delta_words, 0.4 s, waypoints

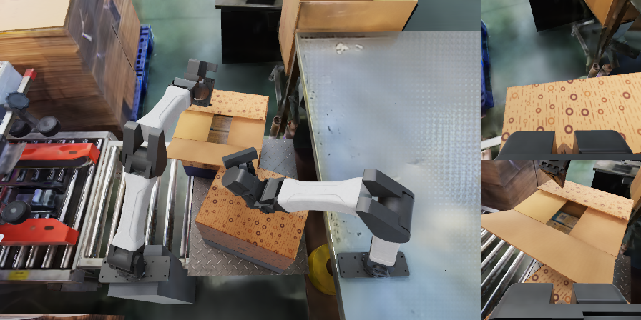R -3 823 380, -30 57 77, 93 -1 36, 0. L -128 843 702, 16 75 64, 97 1 -26, 0. Camera 1212, 0 88 48, 100 0 0

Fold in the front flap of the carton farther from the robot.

L right 1 up 12 near 5 tipright 1
